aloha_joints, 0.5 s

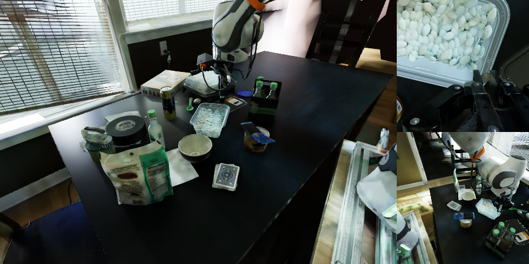R joints -26 27 12 -116 -7 142 134, 581 -150 102, 0 3 -100, 59 -80 -2, 16. Camera 192 502 480, 51 -63 -59, -79 -61 -4
[-0.457, 0.480, 0.201, -2.021, -0.117, 2.478, 2.340, 0.19]

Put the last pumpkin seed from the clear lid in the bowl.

[-0.401, 0.381, 0.252, -2.157, -0.161, 2.519, 2.322, 0.00]
